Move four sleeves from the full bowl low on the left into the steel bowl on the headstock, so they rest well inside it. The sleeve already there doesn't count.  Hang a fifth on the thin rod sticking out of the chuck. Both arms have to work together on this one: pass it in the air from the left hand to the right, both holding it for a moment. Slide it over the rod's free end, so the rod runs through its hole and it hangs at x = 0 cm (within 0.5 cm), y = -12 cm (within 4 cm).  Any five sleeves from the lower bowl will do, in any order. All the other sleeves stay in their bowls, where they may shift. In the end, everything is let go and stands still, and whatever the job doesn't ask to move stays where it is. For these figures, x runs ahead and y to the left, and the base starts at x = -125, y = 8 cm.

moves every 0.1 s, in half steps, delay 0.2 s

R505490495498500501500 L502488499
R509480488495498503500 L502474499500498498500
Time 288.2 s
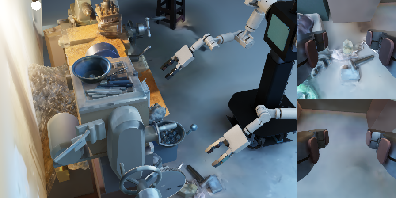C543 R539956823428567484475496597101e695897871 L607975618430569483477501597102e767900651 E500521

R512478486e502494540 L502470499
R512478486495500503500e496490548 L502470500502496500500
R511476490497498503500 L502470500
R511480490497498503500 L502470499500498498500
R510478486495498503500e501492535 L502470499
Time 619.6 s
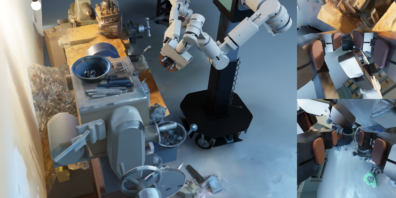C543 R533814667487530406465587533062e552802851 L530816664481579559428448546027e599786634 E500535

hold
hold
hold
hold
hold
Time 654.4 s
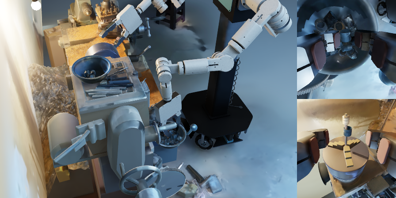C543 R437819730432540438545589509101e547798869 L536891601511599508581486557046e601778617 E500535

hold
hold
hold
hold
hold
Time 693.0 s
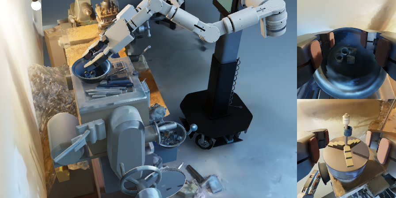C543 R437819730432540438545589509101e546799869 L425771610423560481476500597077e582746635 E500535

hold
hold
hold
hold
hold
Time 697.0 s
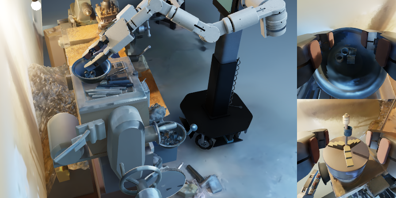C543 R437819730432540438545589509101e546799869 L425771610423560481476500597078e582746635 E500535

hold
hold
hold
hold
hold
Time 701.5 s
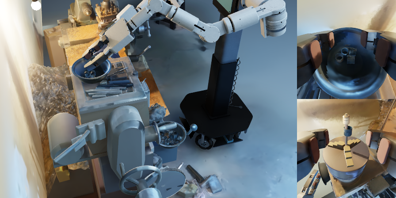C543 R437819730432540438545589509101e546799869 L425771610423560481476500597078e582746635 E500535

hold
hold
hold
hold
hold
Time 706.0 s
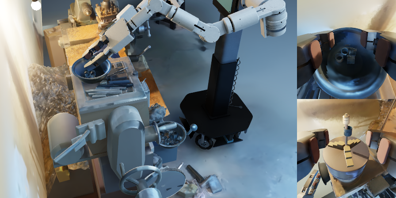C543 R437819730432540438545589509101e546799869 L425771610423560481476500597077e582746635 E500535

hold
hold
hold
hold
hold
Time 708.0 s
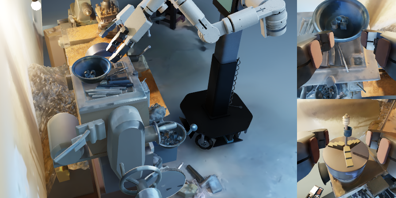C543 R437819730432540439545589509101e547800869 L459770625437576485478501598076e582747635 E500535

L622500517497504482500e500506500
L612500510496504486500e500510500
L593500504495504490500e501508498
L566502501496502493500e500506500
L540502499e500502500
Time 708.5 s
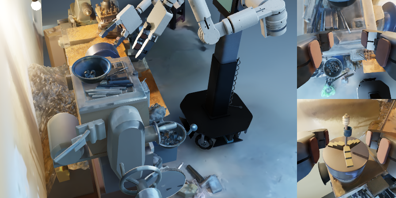C543 R437819730432540439545589509101e547800869 L491770630450585485482507598078e582748635 E500535

L512500501e500500500
hold
hold
hold
hold
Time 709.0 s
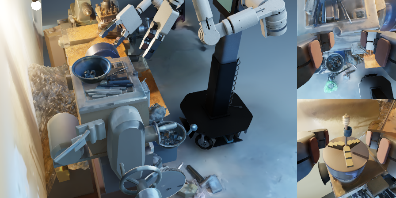C543 R437819730432540439545589509101e547800869 L498770630452586484483509598077e582749635 E500535

hold
hold
hold
hold
L498530491502496494500e504508495
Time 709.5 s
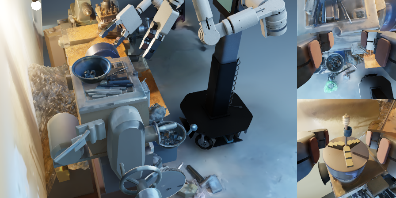C543 R437819730432540439545589509101e547800869 L498770630452586484483509598077e583750635 E500535

L498610466507486483500e512538481
L511710436511472470500e527576464
L544800409511460457500e543604452
L539690441506476473500e529564471
L567706434505474470500e538566472
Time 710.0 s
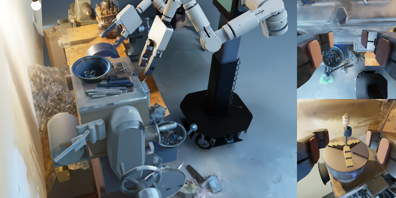C543 R437819730432540439545589509101e547800869 L500809619473595483466507594078e587761629 E500535

L618796404504458459500e560592459
L597700435502474471500e543564473
L610672438499476475500e545556476
L632694428498470472500e552558473
L623654443499478477500e544548480
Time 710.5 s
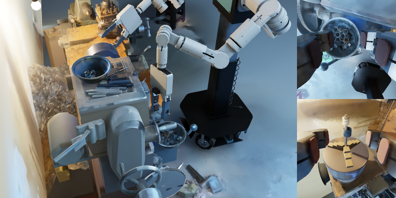C543 R437819730432540439545589509101e547800869 L520859603500598483447515584076e597778622 E500535

L552558478498492491500e519522491
L510510495
hold
hold
hold
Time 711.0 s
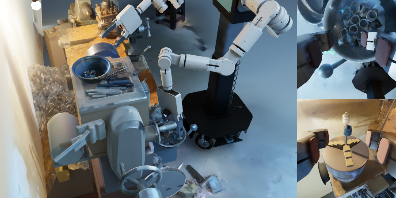C543 R437819729432540438545589509101e546800868 L539883594515597482440523576075e605786618 E500535

hold
hold
hold
hold
hold
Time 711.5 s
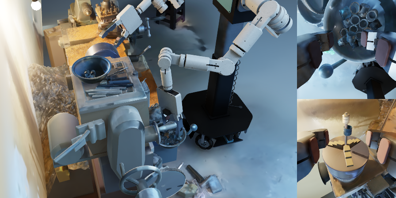C543 R437819729432540438545589509101e546800868 L539883594514597482440523576078e604786618 E500535

hold
hold
hold
hold
hold
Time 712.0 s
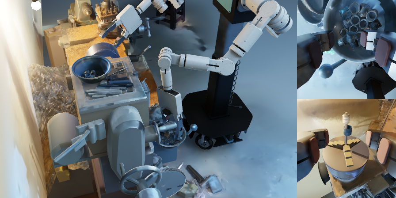C543 R437819729432540438545589509101e546800868 L539883594514597482440523576077e604786618 E500535

hold
hold
hold
hold
hold
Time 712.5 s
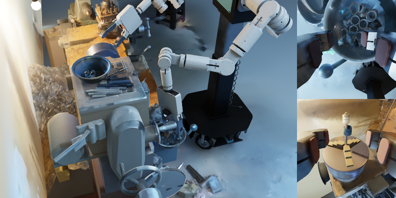C543 R437819729432540438545589509101e546800868 L539883594514597482440523576077e604786618 E500535

hold
hold
hold
hold
hold
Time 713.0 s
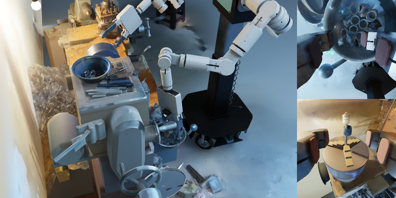C543 R437819729432540438545589509101e546800868 L539883594514597482440523576078e604786618 E500535

hold
hold
hold
hold
hold
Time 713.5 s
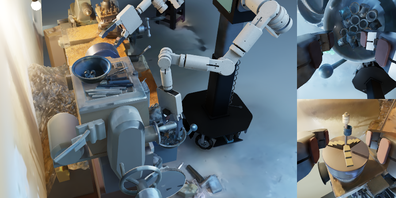C543 R437819729432540438545589509101e546800868 L539883594514597482440523576076e604786618 E500535

hold
hold
hold
hold
hold
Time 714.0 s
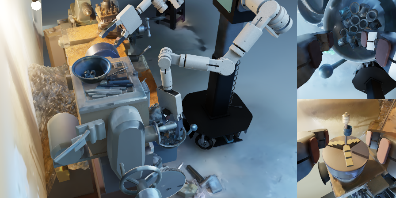C543 R437819729432540438545589509101e546800868 L539883594514597482440523576077e604786618 E500535

hold
hold
hold
hold
hold
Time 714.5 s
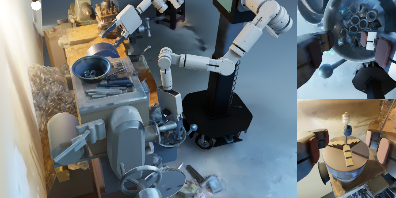C543 R437819729432540438545589509101e546800868 L539883594514597482440523576079e604786618 E500535

hold
hold
hold
hold
hold
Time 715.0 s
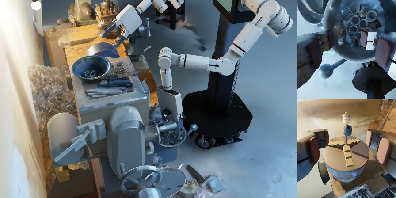C543 R437819729432540438545589509101e546800868 L539883594514597482440523576076e604786618 E500535

hold
hold
hold
hold
hold
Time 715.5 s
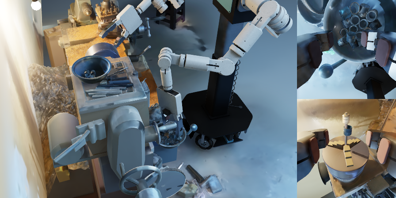C543 R437819729432540438545589509101e546800868 L539883594514597482440523576078e604786618 E500535

hold
hold
hold
hold
hold
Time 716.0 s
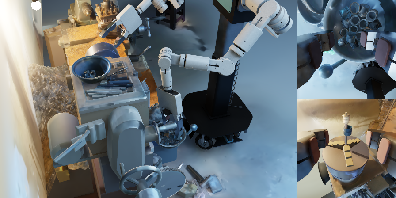C543 R437819729432540438545589509101e546800868 L539883594514597482440523576077e604786618 E500535

hold
hold
hold
hold
hold
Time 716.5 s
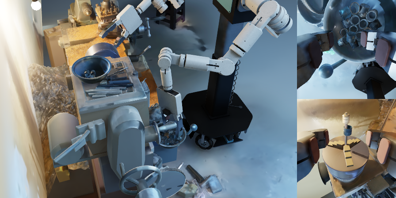C543 R437819729432540438545589509101e546800868 L539883594514597482440523576075e604786618 E500535

hold
hold
L500508500502500501469
L499514502501500502466
L500514500
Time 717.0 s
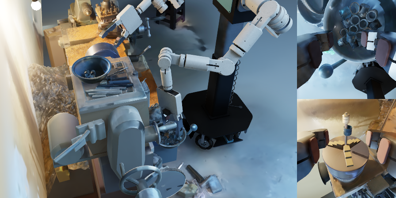C543 R437819729432540438545589509101e546800868 L539883594514597483440522576062e605786618 E500535

L500512500499500502506
L499510502
L500512500
L500510500
L500508500501500502500
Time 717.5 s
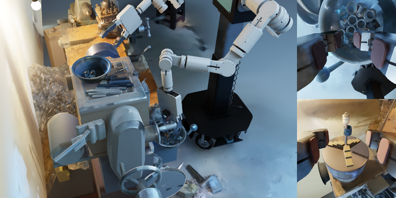C543 R437819729432540438545589509101e546800868 L538886595512598483440521577043e606788618 E500535

L500508500
L500508500
L499506502
L500504500
L500506500
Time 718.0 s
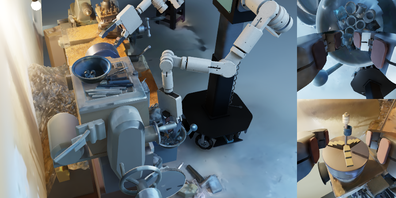C543 R437819729432540438545589509101e546800868 L537888595511598483439520577045e607789618 E500535

L500506500
L500506500499502502500
L500506500
L501506502
L500504500
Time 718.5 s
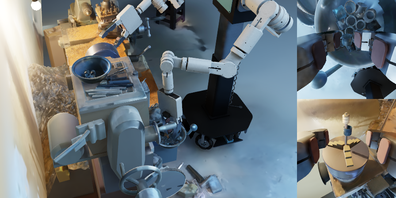C543 R437819729432540438545589509101e546800868 L538889595510598483439520577044e608790618 E500535

L500504500
L500504500
L499506502499500502500
L500506500
hold
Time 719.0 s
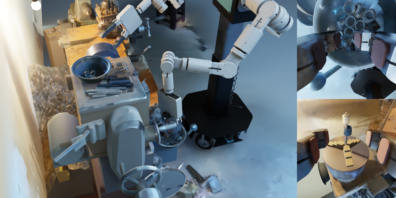C543 R437819729432540438545589509101e546800868 L537890595510598483440519577043e608790618 E500535

hold
hold
hold
hold
hold
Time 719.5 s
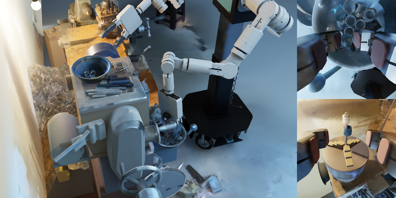C543 R437819729432540438545589509101e546800868 L538891595509598483440519577041e609791618 E500535

hold
hold
hold
hold
hold
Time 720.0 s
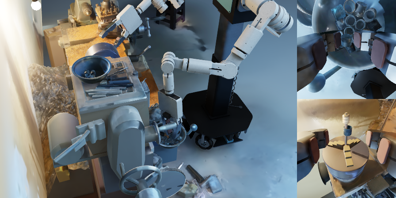C543 R437819729432540438545589509101e546800868 L538891595509598483440519577043e609791618 E500535

hold
hold
hold
hold
hold
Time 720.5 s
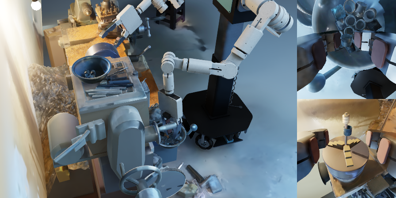C543 R437819729432540438545589509101e546800868 L538891595509598483440519577044e609791618 E500535

hold
hold
hold
hold
hold
